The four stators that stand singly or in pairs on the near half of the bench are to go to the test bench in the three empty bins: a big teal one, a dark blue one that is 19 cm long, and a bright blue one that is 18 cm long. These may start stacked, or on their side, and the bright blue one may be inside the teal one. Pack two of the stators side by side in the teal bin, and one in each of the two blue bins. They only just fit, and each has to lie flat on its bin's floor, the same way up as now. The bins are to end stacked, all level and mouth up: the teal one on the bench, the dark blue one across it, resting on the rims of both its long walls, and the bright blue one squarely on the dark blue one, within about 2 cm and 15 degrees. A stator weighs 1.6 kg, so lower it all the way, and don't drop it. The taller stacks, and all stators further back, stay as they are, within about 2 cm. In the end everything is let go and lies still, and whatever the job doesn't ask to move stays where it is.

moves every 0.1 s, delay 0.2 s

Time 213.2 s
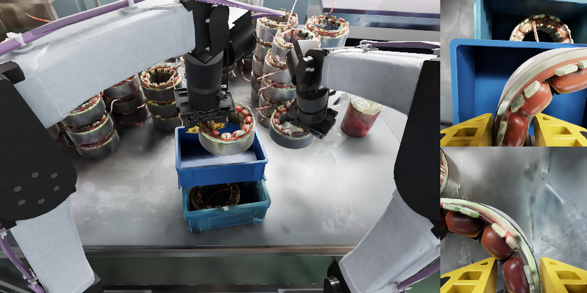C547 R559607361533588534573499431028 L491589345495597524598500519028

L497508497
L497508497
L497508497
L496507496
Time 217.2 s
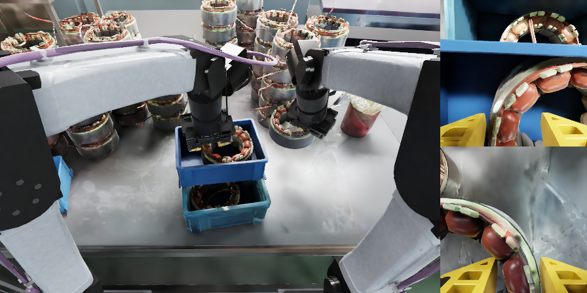C547 R558607361533588534573499431028 L493602347501595530598494518039

L493521491492500506500
L493520491493500506500
L493520491493500506500
L493512491493500506500
L493503491493500505500
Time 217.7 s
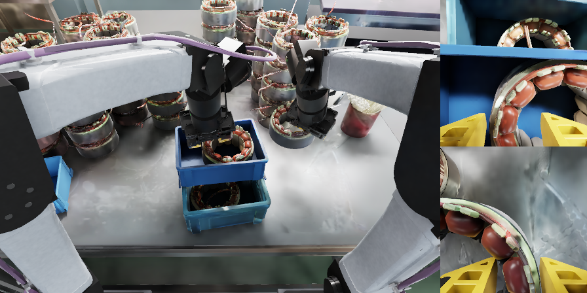C547 R558607361533588534573499431028 L493601348502595531598492518039

L492488490494500504500
L493474492496500503500
L493470492496497503500
L491474491495495503500
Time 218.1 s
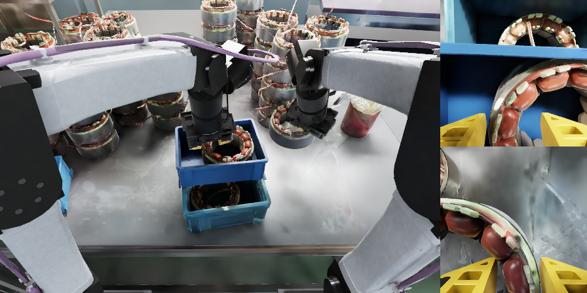C547 R558607361533588534573499431028 L493601347500596529598494518039

L479486485492488505500
L470494482490482506500
L451498477490477507500
L436496476491474506500
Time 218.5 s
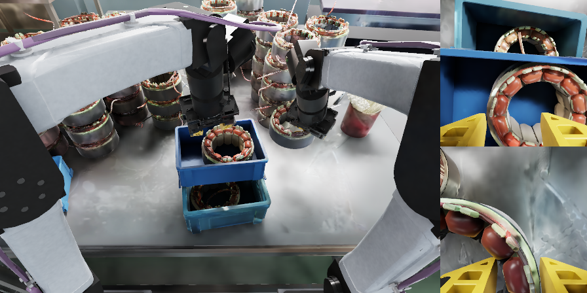C547 R558607361533588534573499431028 L494593348502595530597491523039

L416495472492471506500
L404492465493470505500
L401490461494469505500
L403491460494469505500
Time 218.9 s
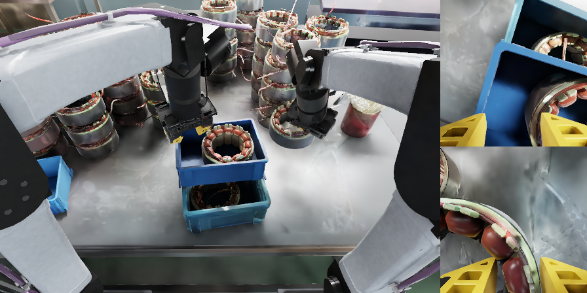C547 R558607361533588534573499431028 L478594345493597523588496547039

L406495459492468505500
L408498458490467505500
L410500456491464506500
L413500455491461507500
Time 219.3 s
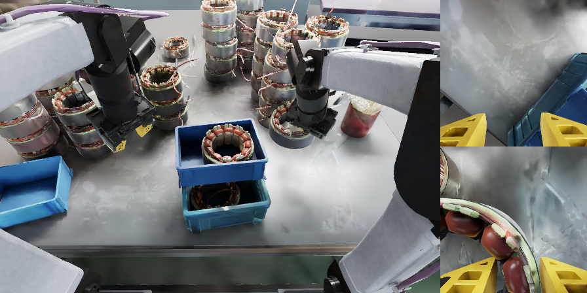C547 R558607361533588534573499431028 L448592340486597518566496575039

L416508454493461509500
L417515455494461511500
L422526457496465512500
L426529466499469513500
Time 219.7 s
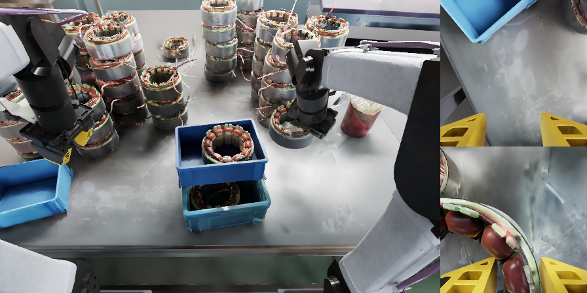C547 R558607361533588534573499431028 L420594332478597505529501596039

L434529473501473513500
L440526479501476513500
L450523483500479511500
L457523484499481509500
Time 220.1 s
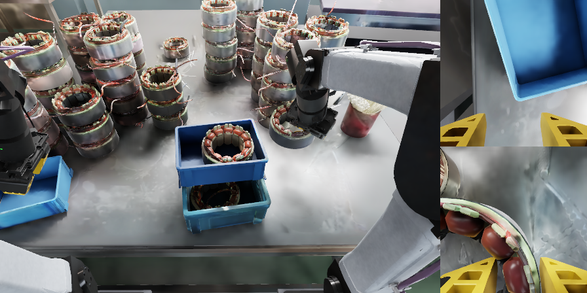C547 R558607361533588534573499431028 L398605323470595496494503600039

L468518485498485508500
L475513485497488507500
L485507486496493505500
L491504486495495503500
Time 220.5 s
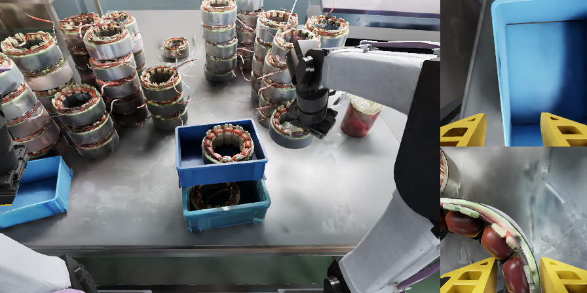C547 R558607361533588534573499431028 L386611321465593493477498597039

L496503485494496502500
L498503484494497501500
L498503483493497501500
L499503483493497501500
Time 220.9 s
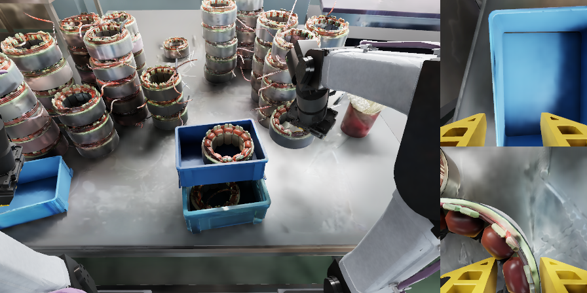C547 R558607361533588534573499431028 L383612322463593494474496596039

L499502485494498500500
L500502489495498500500
L501501492496499499500
L503501494497500499500
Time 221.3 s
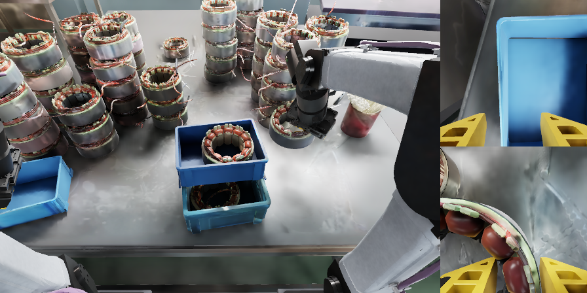C547 R558607361533588534573499431028 L382613320461592491472498596039

L504501496
L503501497
L502500499
hold
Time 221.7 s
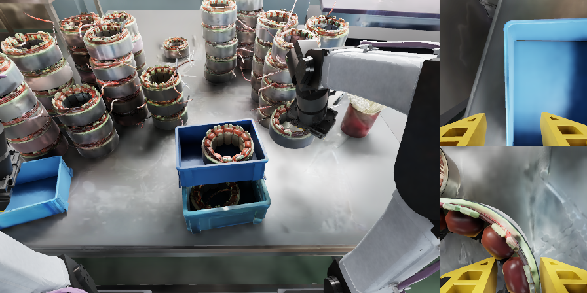C547 R558607361533588534573499431028 L382613318461591488471500596039

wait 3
L499504503502500501500
L497509506503500502500
L496515506503500502500
L494516508504500503500
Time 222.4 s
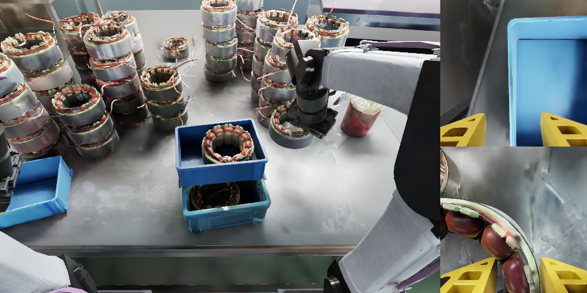C547 R558607361533588534573499431028 L383614317462592487471502596039

L494517509505500503500
L494517509505500503500
L493517510505500503500
L492517511505500503500
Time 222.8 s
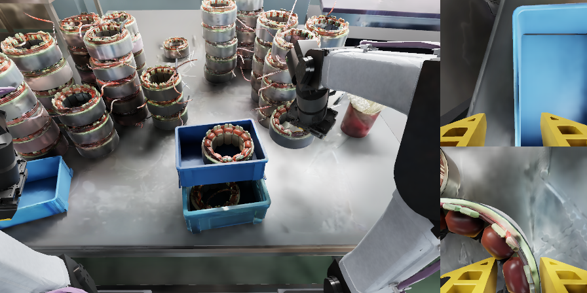C547 R558607361533588534573499431028 L384619316463592487471502596039

L493517511504500502500
L493518510504500502500
L495517507503500501500
L497516504502500501500
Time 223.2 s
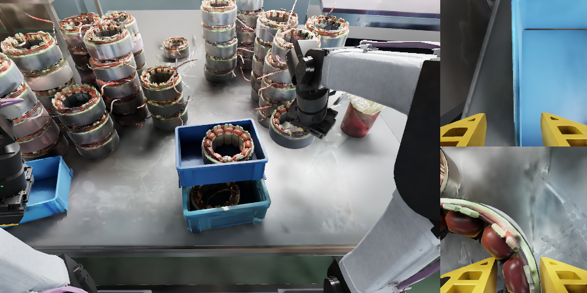C547 R558607361533588534573499431028 L383624316462592487471502596039

L497510505
L496506506503500501500
L495502508504500502462
L495502508503500502462
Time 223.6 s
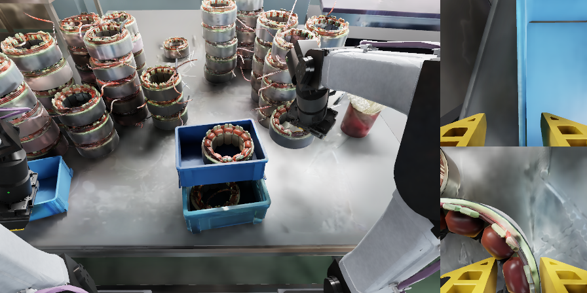C547 R558607361533588534573499431028 L384629316463592485471504596039

L496502507503500501485
L498503504
L498503503
L498503503
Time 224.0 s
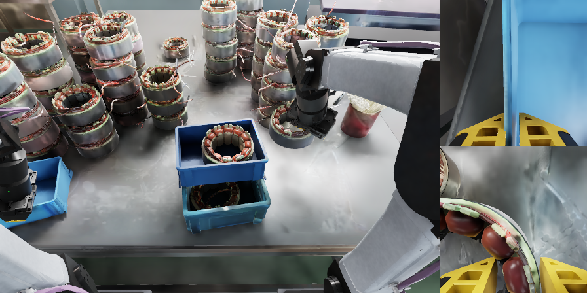C547 R558607361533588534573499431028 L383629317462592487471501596004

L499502502
L500502501
L499495501
L499489501
L500480501
L500471501
L499468501
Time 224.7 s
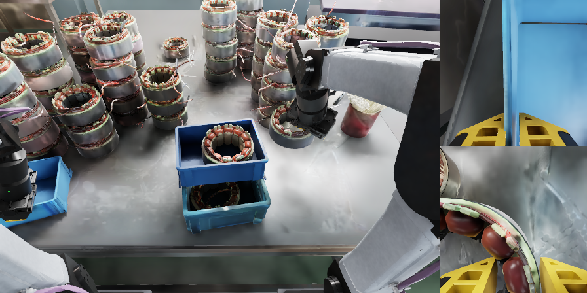C547 R558607361533588534573499431028 L383629317462592488471500596004

L498467503
L498472503503500502497
L498476504504500502497
L497478504504500503497
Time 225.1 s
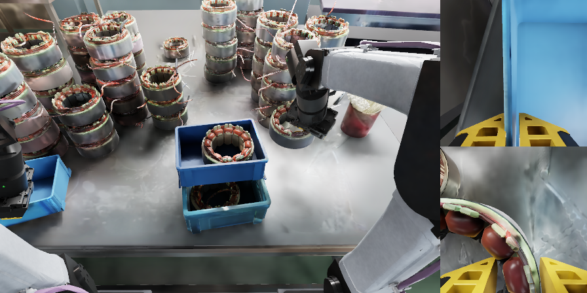C547 R558607361533588534573499431028 L383625316464592485471504596004

L496478506505500503497
L495478507506500504497
L495478507506500504497
L496480506506500504497
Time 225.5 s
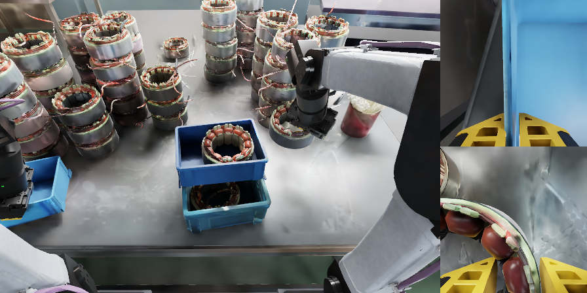C547 R558607361533588534573499431028 L384625316465592483471506595004

L498487504503500502497
L500496501
hold
L501503500
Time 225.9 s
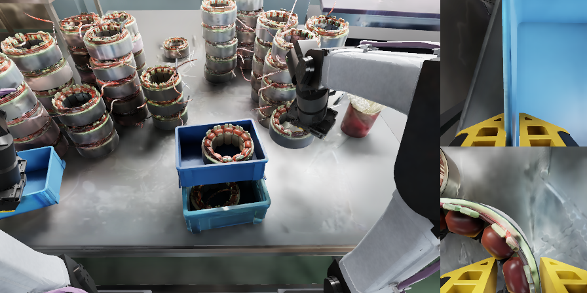C547 R558607361533588534573499431028 L383619318462592488471500596004

L500503500
L500503501
L500503501
L500502501
L500502501
L500502501
L500502501
L500502501
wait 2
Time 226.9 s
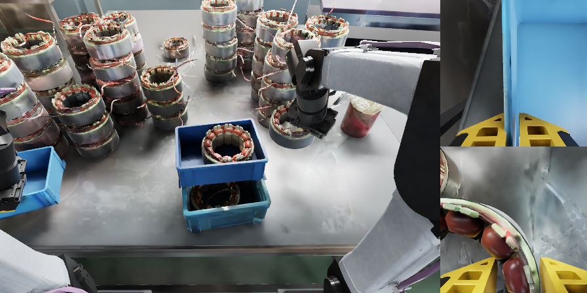C547 R558607361533588534573499431028 L383619317462592488471501596004

hold
hold
L496493498500504499497
L493487495499507498497
L486472488497514495497
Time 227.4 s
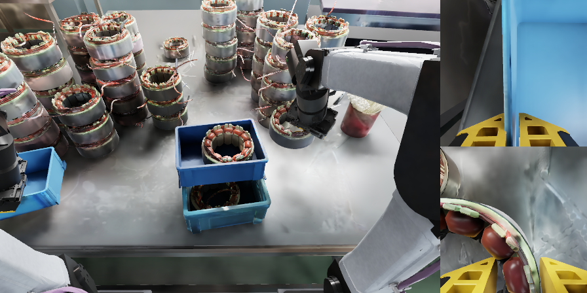C547 R558607361533588534573499431028 L383619317462592487471501596004

L483461482495521493497
L478445475493530491497
L478435470492537488497
L481431469491542488497
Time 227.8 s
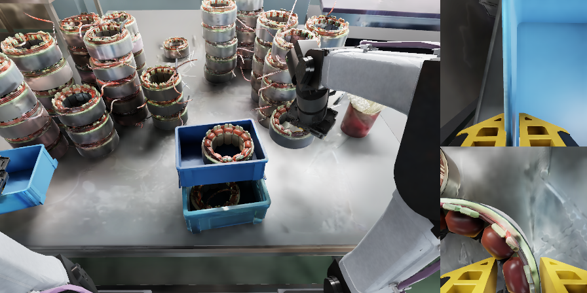C547 R558607361533588534573499431028 L378614316465593489478504598004

L486433469491545487497
L502447475489547487497
L512459480487548486497
L530473490490548490497
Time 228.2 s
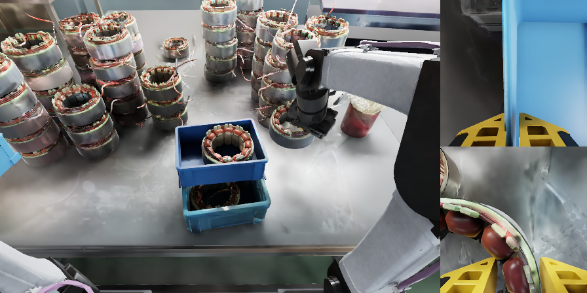C547 R558607361533588534573499431028 L364588307466594495513510599004

L539478497494548494497
L557485506498548497497
L571484513503548500497
L585491521506549500497
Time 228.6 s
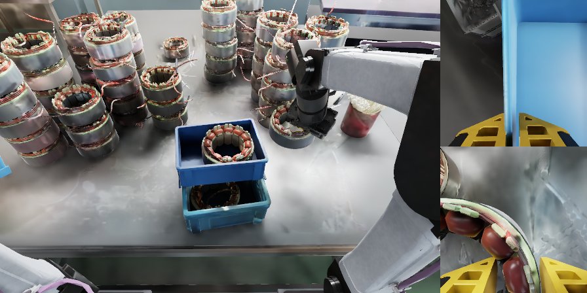C547 R558607361533588534573499431028 L367578303471596499553517583004

L590498526507549499497
L590504527509548497497
L588505527510547495497
L588505527510545491497
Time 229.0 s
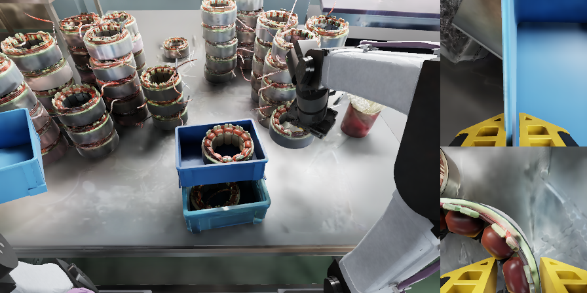C547 R558607361533588534573499431028 L392573309472594517586517549004

L588505527509543488497
L588506528506543485497
L588506527502542483497
L585506530498543484497
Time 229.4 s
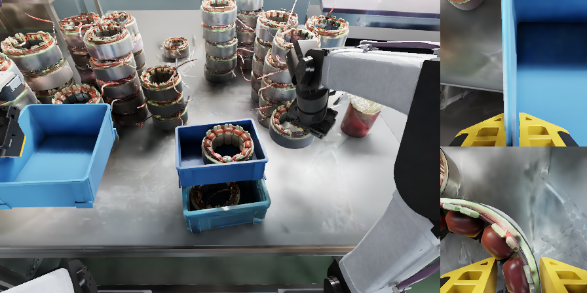C547 R558607361533588534573499431028 L415573317486593534599511509004

L583505535494544486497
L580500542496545490497
L578496545499546491497
L577495544503544493497
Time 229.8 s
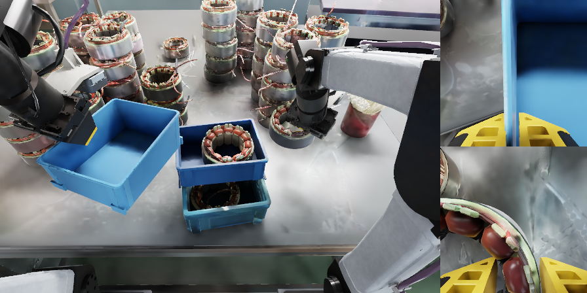C547 R558607361533588534573499431028 L444576328515595527591497458004

L576495545505542493497
L575496543507539493497
L573496542508537493497
L565497537509533493497
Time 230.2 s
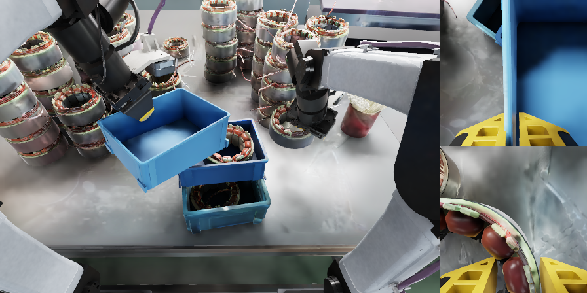C547 R558607361533588534573499431028 L466576344527595515564494424004

L560497532509530493497
L550499524507526493497
L543500518506524493497
L532506509502519494497
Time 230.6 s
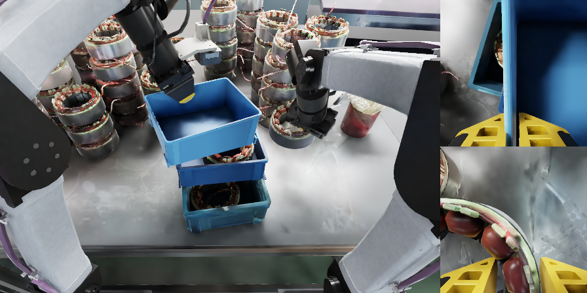C547 R558607361533588534573499431028 L484577357533593513538500408004

L524510502499515495497
L517513496497510496497
L515513495496507497497
L514509494496506496497
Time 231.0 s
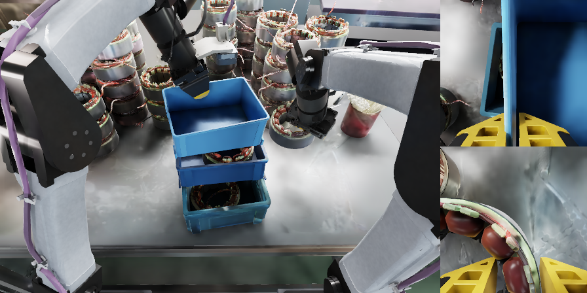C547 R558607361533588534573499431028 L491579362536593511524503403004

L514509494496505496497
L513508494496505496497
L512506494497504496497
L512505494497504495497
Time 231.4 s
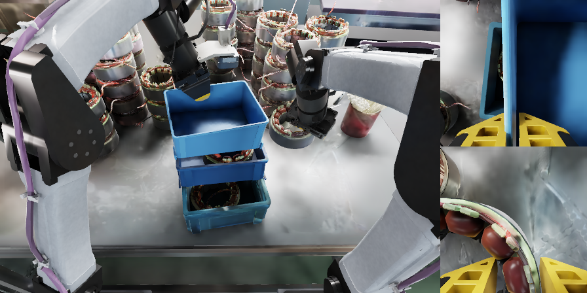C547 R558607361533588534573499431028 L492581363535593510522502402004

L512506494496504495497
L511505494497504496497
L508504496498503497497
L505503498
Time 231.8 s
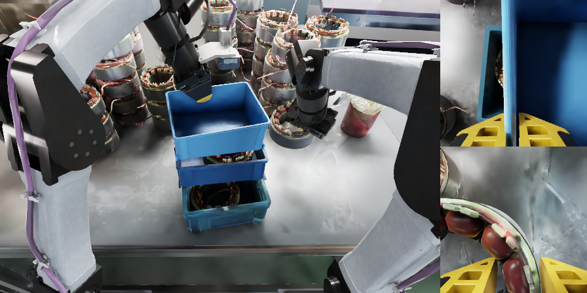C547 R558607361533588534573499431028 L493581362537593508521501402004

L502501500
hold
hold
hold
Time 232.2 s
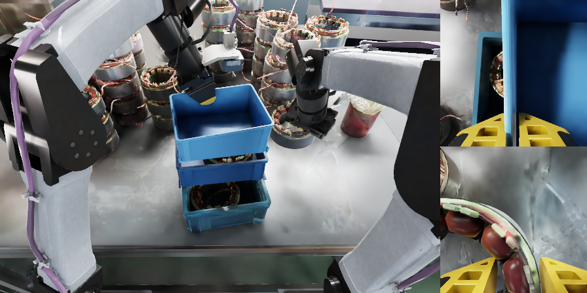C547 R558607361533588534573499431028 L495582361539592506518498402004

hold
L498503501
L497507501
L496510501
L495509501
L495503502
L495500502503499499497
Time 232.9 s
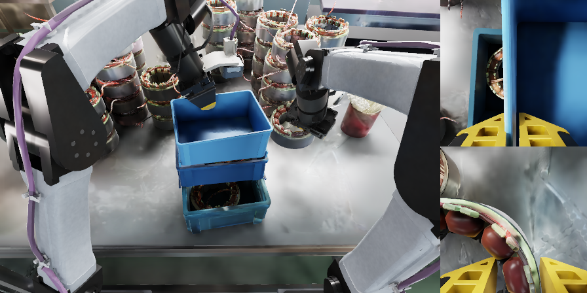C547 R558607361533588534573499431028 L495586360538592503518496402004

L494498501503499499497
L492499499503499501497
L492498498
L493499498
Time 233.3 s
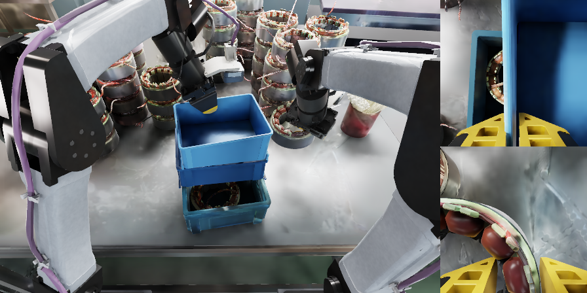C547 R558607361533588534573499431028 L496589361540591504517497401004

L492499499
L492499499
L492499499
L492499499
L492499498
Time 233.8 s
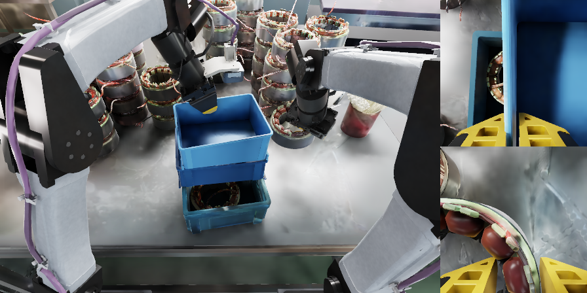C547 R558607361533588534573499431028 L496589361541591504517497401004

L493499498
L493499499
L494499500
L495499500
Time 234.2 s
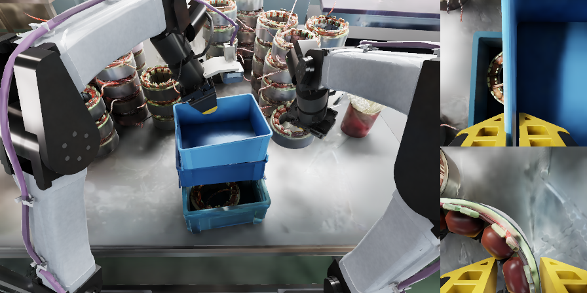C547 R558607361533588534573499431028 L496588361541591505516498401004

L496499500
L496498499
L496498499
L497498499
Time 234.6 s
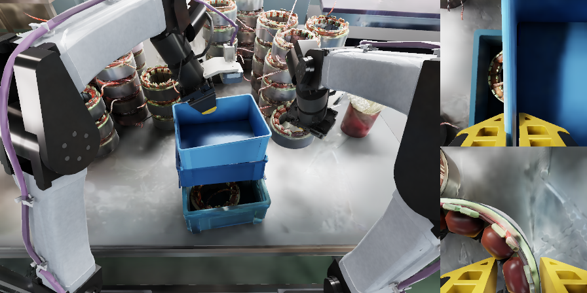C547 R558607361533588534573499431028 L495589361540591506517499401004

L498498499
L499498499
L499498499
L499498499
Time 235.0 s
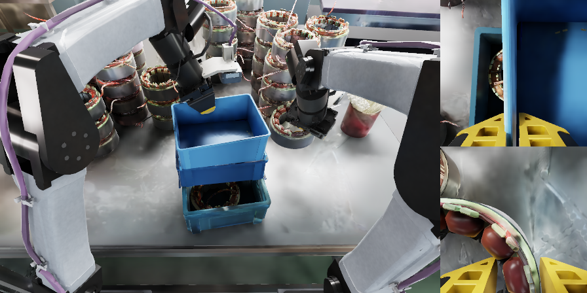C547 R558607361533588534573499431028 L495589361540592506517499402004

L499498499
L500498499
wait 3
R502492498499498500490 L501499500500500499529
R505485497499497500490 L501499500500500499529
R509468494498493500490 L502498500500500499519
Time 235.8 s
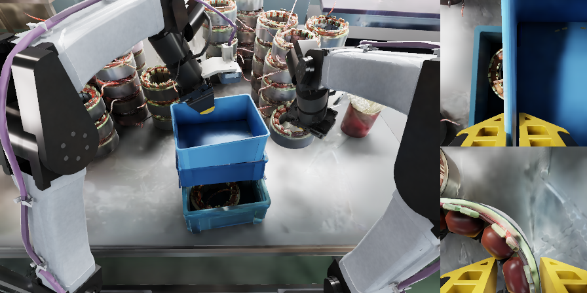C547 R558607361533588534573499431028 L494589361539592506517499402008

R513451491498490501490 L503498502
R519431488498487501490 L504490502
R522418484499485501490 L504483502
R515412476498482502490 L504475502502500497500
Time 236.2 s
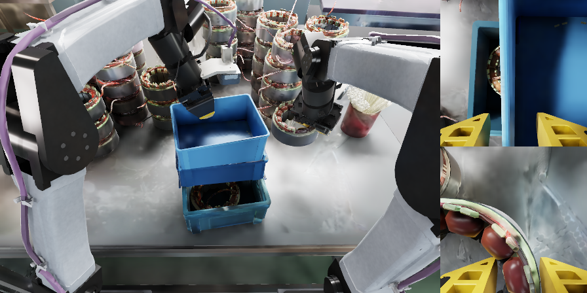C547 R560604361531589533576498435028 L493589361538593505518498402032

R507413468497479502490 L504476502501500497500
R488428459495476503490 L498483499500500498500
R473445453493475505490 L494489498500500498500
R453467447492474506490 L479494495500500498500
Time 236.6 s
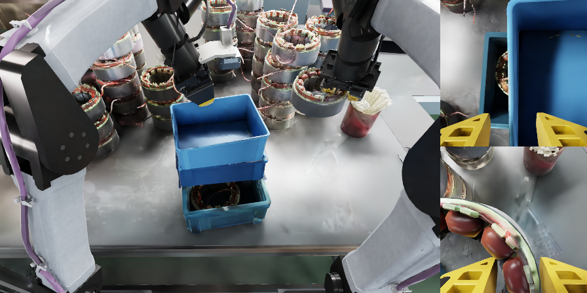C547 R568580362529588537582497443028 L494580361540591510518503402032

R438480445492474506490 L467489491502501498500
R424490449495475506490 L450486485505502498500
R419494454498477507490 L441485481507503497500
R422499465498481508490 L437492479507504497500
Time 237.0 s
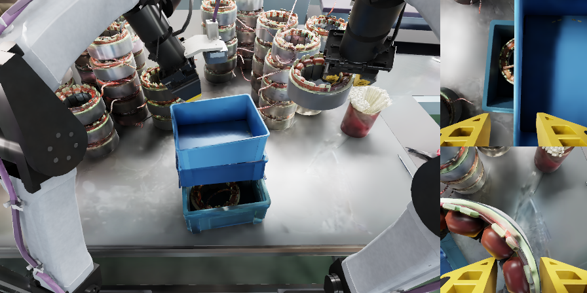C547 R558565352521589541593494463028 L485576360539591513521505402032

R427505474497484508490 L439499481507506497500
R432509489495487506490 L447505484504507498500
R434508501495489505490 L455507486501508498500
R439508511496491503490 L466507488499508498500
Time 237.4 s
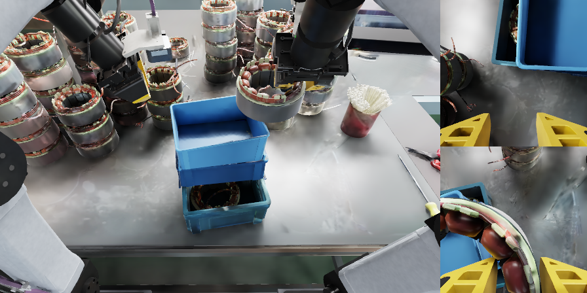C547 R534562344507588546599499487028 L463571355538590521524513404032

R444508517497493503490 L473507488498508497500
R456508514497494503490 L483507489497507496500
R465506512498493502490 L490506490496506496500
R478508507496493501490 L499506494496506495500
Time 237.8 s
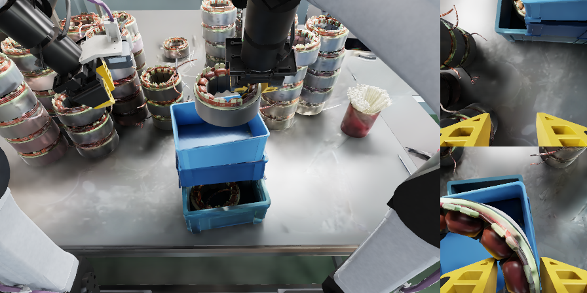C547 R513564346500590543600500501028 L445572352536590523522515404032

R486510502495493500490 L504505497497505495500
R490508499495494500490 L506505500497504495500
R491506498496495501490 L506504501498502495500
R492505497496496502490 L506504502498502495500
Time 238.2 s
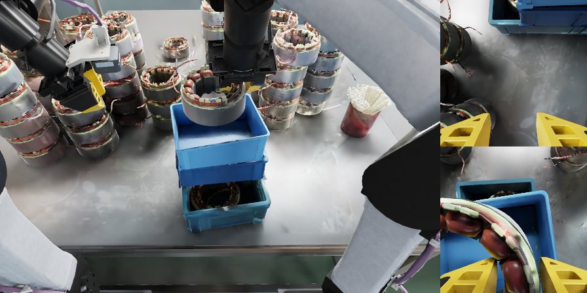C547 R508566349499591542600499504028 L442572349537591520519514403032

R492504497496496502490 L506504502498501495500
R492504497496496502490 L505505502498501496500
R492504497496496502490 L503505502497501497500
R493504497496496502490 L502506502497500498500
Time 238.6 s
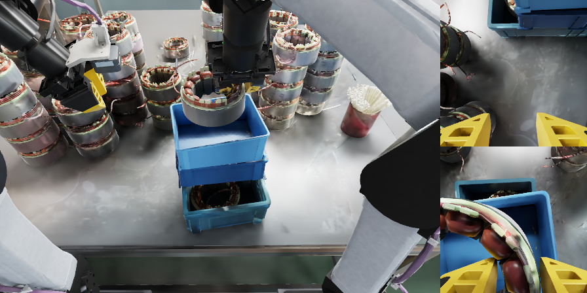C547 R508567349500591542600498505028 L443572349539590520518514403032

R495503496497497502490 L501505501
R497501496498498501490 L500502500
R499500497
hold
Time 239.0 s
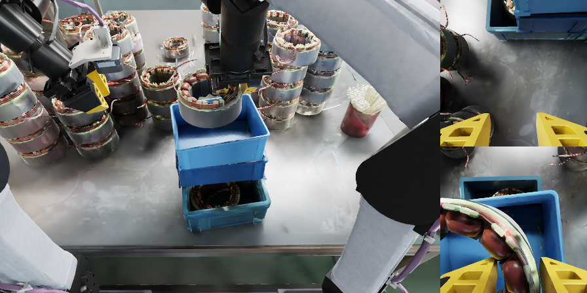C547 R506568349497592540600500508028 L443573350541589518517512402032

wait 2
R500503498
R500506498
R500509498500499501490
R499512498
R500511498
R500507497
